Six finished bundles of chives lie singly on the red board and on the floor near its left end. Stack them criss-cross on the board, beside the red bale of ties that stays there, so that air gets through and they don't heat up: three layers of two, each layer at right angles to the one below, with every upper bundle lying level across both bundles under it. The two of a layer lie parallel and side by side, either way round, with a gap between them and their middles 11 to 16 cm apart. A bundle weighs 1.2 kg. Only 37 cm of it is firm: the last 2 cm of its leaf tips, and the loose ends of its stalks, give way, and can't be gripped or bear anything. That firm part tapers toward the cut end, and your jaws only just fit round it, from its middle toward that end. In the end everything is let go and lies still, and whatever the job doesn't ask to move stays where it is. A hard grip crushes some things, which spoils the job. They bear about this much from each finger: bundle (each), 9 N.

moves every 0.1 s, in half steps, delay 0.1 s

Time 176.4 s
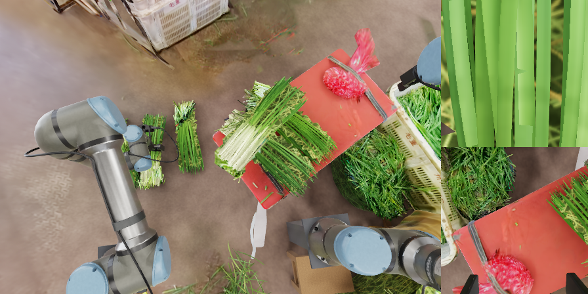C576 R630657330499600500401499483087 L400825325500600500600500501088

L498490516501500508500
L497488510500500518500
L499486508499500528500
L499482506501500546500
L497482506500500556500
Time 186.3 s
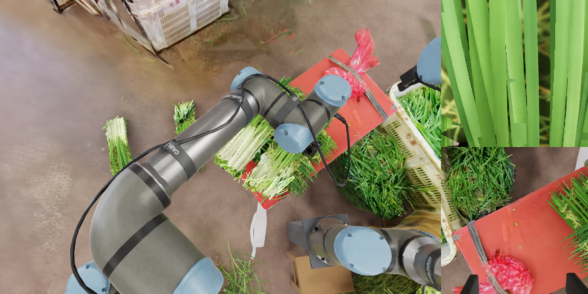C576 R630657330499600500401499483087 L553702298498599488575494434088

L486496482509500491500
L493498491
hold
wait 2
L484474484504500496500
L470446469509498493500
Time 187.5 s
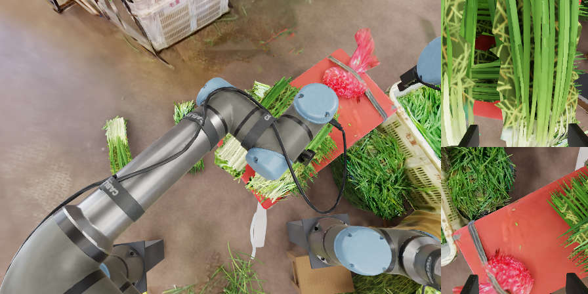C576 R630657330499600500401499483087 L541680292505600495575493434088

L389472587502502500500
L372504595502512500500
L374518593502520500500
L380532590500536502500
L385538588500546502500
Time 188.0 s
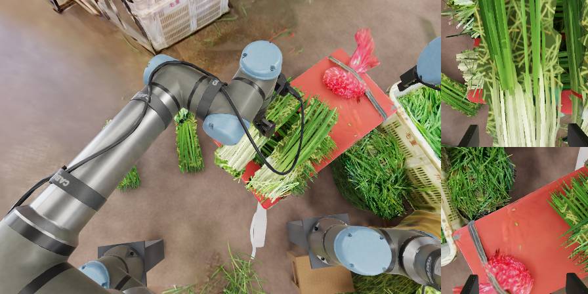C576 R630657330499600500401499483087 L513678314505600495567494426088

L395548581500560502500
L400556574502566500500
L409560567502570500500
L411562565502570502500
L415570564502568502500
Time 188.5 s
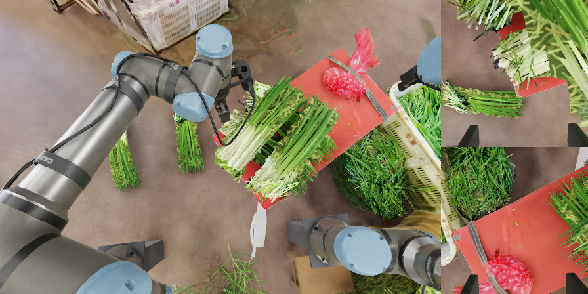C576 R630657330499600500401499483087 L492688329502600495527495404088

L413576564502568502500
L415586562500566500500
L417592562500566500500
L422602557500564500500
L424606555502564500500
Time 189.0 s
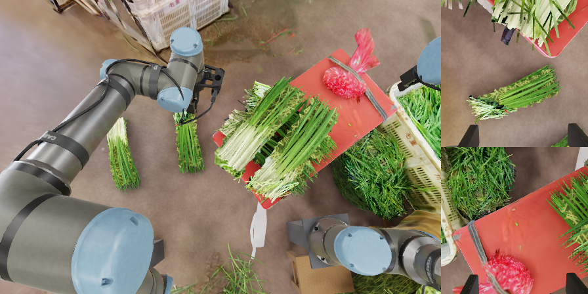C576 R630657330499600500401499483087 L473706344500600497473497404088

L431608548502564500500
L435608546500566500500
L444610541500568498500
L448612538500570498500
L456616533502570498500
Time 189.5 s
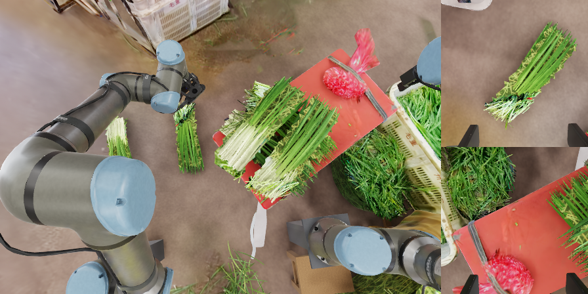C576 R630657330499600500401499483087 L458730355499600498428498431088

L459622529500568500500
L463632526500564498500
L463638526500558498500
L469648524500544498500
L472654519500532500500
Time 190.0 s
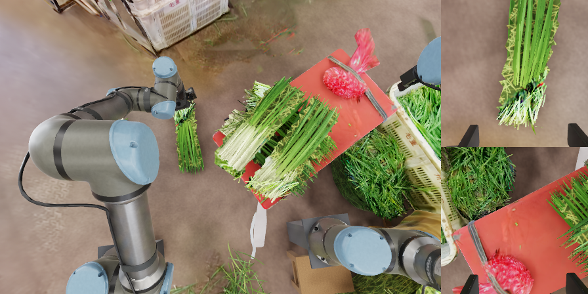C576 R630657330499600500401499483087 L449759362500600499403500475088

L480656514500516500500
L483654510500508500500
L491632507
L494614503
L498576500
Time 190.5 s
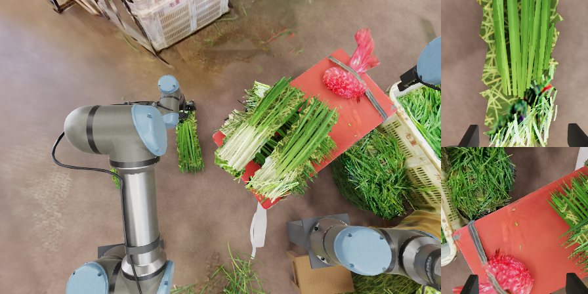C576 R630657330499600500401499483087 L445792365500600500401500485088

L498556498
L500524500
L500514498
L500502500
hold
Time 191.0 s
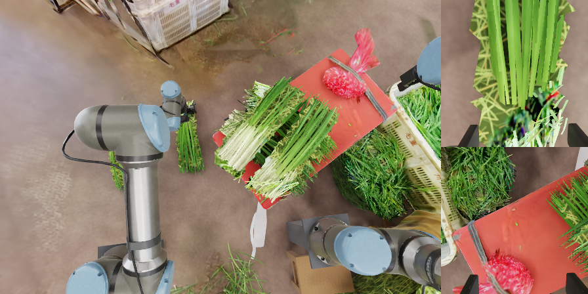C576 R630657330499600500401499483087 L445801365500600500401500485088

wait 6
L500520502502500500500
L500540504506500501500
L500560502504500500500
L500566500498500500500
L502570496
L501572492
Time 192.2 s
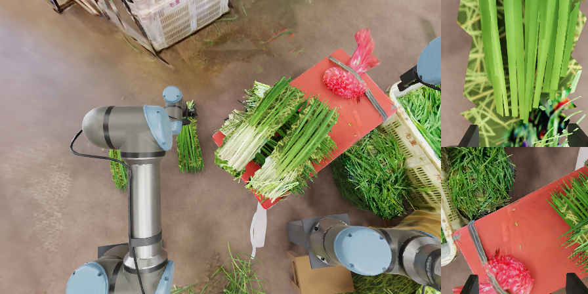C576 R630657330499600500401499483087 L445811366500600501401500485088

L502562480
L503554473
L506536465
L508528461
L508514461
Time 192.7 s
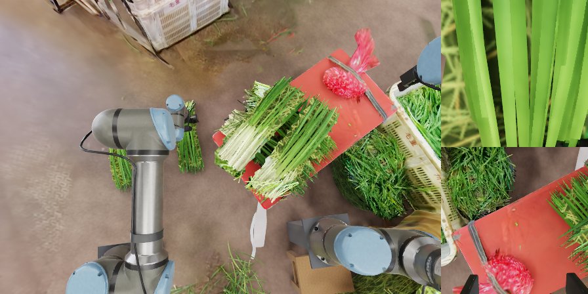C576 R630657330499600500401499483087 L445824361500600500401500485088

L506508463
L506502467
L505498471
L505492475
L505492477
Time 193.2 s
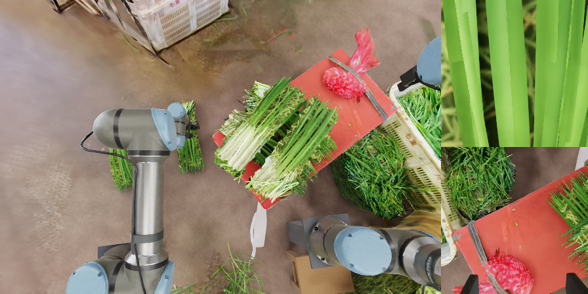C576 R630657330499600500401499483087 L446826353500600500401500485088

L506490479
L506490479
L506490479500500498500
L506490483
L505490487501500494500
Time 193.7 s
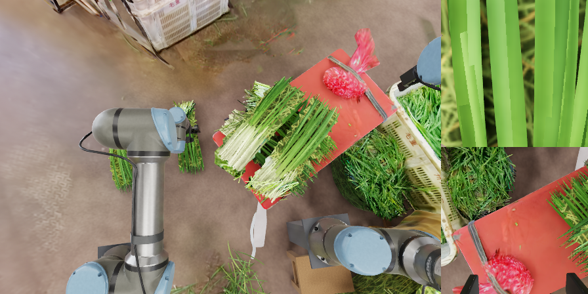C576 R630657330499600500401499483087 L447825347500600499401500485088

L503488492503500492500
L504488496504500481500
L502486500505500471500
L502482504507500455500
L504478504510500445500
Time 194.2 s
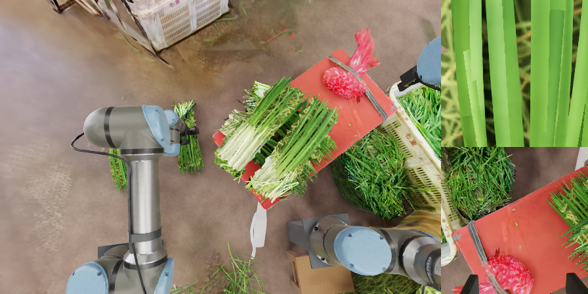C576 R630657330499600500401499483087 L448823345515599501402515485088

L501480506511500438500
L500486500511500436500
L500490500509500437500
L500490502509500439500
L500476504508500449500
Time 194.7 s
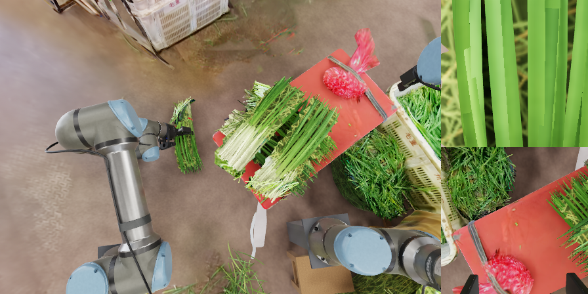C576 R630657330499600500401499483087 L448820346563577509424564488088

L500460502507500457500
L500442502506500467500
L500432502505500473500
L499450506504500485500
L499474506501500494500
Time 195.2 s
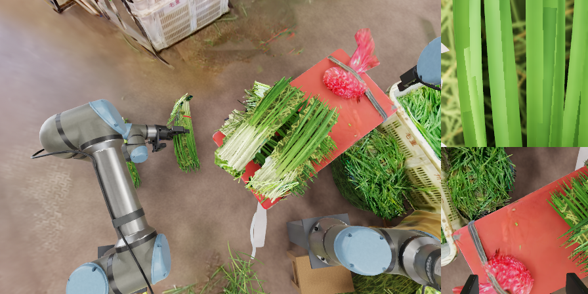C576 R630657330499600500401499483087 L448810345580559511442581491088

L498494504
L500494504
L500494504
L500494504
L500496504
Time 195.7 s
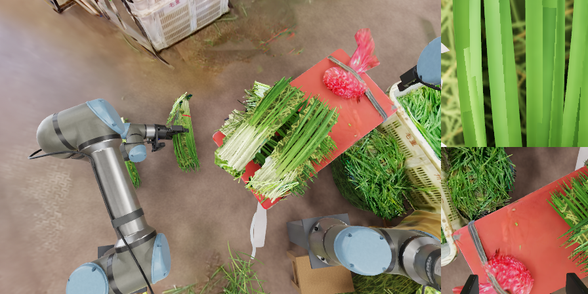C576 R630657330499600500401499483087 L448809346581557511443582491088

hold
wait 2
L500486500
L500472500
L500438498
L502416496
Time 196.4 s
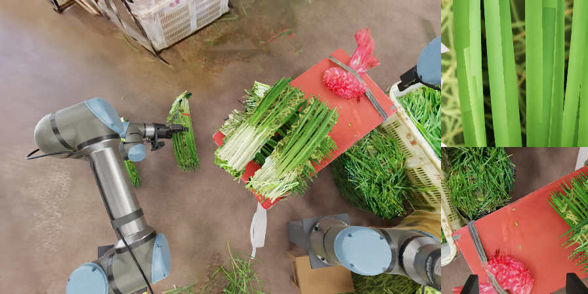C576 R630657330499600500401499483087 L448804346581557512443582492088

L503380490
L504360485
L507344477
L509342473
L514344462
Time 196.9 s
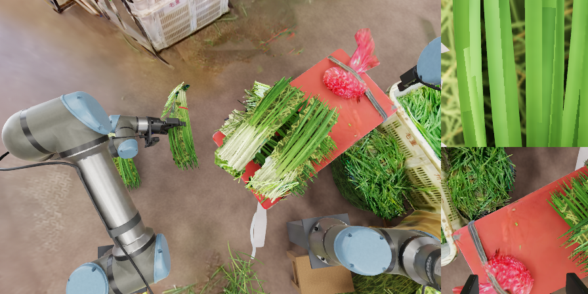C576 R630657330499600500401499483087 L450772342581557511443582492088

L517346460
L523348451
L524350449
L532352442
L535356442
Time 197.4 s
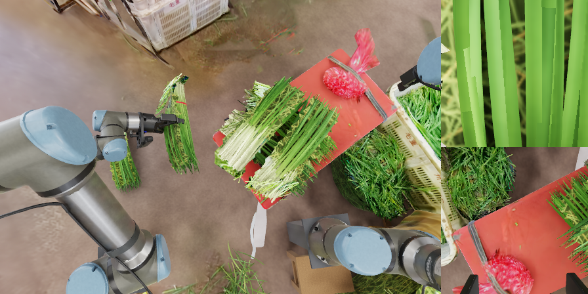C576 R630657330499600500401499483087 L455737331581557512443582492088

L545358436
L549362434
L559366433
L563368432500498500500
L573374435498486500500
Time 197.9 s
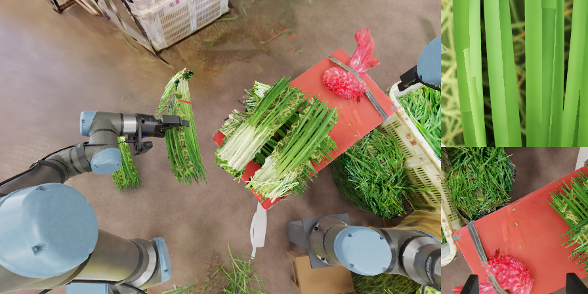C576 R630657330499600500401499483087 L467705316581557512443582492088

L579378436496474500500
L592388445494460499500
L597392450494454499500
L610404461492452499500
L619408468492454499500
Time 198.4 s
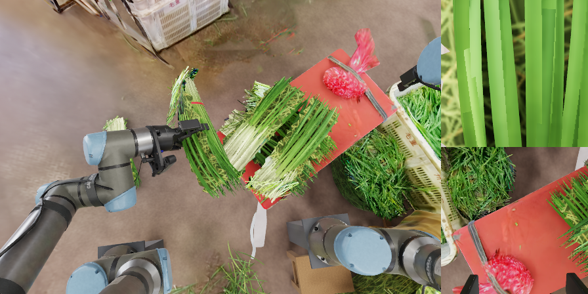C576 R630657330499600500401499483087 L485681305576558530448581475088

L631424487492454497500
L635432500494452497500
L642452524496456498500
L647462535496460498500
L645484556498474498500
